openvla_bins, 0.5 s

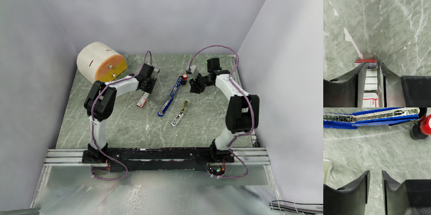R 178 -108 990, -63 6 78, 44 -80 42, 19. L -76 -113 1079, 25 -7 97, 90 39 -20, 20. Camera 936, 1 -46 -89

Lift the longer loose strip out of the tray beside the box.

128 128 128 128 128 128 55 128 128 128 128 128 128 62
